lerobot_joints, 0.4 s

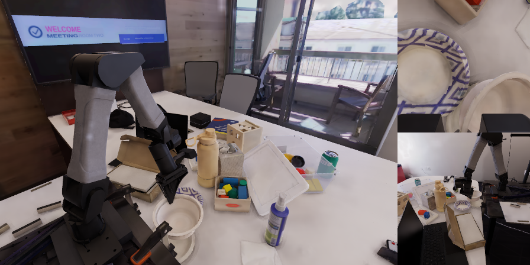R joints 17 112 46 -26 27 30, 234 12 101, 10 -44 -89, -23 -88 41, 8. Camera -31 -405 592, 63 64 -44, 70 -71 -2
{"j1.pos": 16.8, "j2.pos": 112.4, "j3.pos": 46.4, "j4.pos": -26.3, "j5.pos": 26.6, "j6.pos": 29.7, "grip.pos": 11}

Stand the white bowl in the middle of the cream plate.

{"j1.pos": 20.4, "j2.pos": 109.5, "j3.pos": 43.6, "j4.pos": -29.6, "j5.pos": 27.7, "j6.pos": 34.5, "grip.pos": 10}
